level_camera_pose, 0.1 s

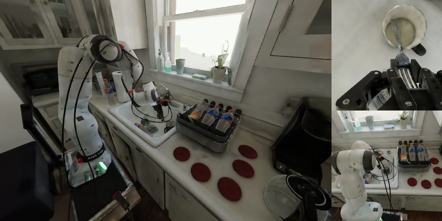R -30 608 822, 31 95 1, -6 2 -100, 27. Camera 563, 0 54 84, 100 0 0
R493652455531595501494502400027

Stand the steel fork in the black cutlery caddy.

R482628452530595499494501400000
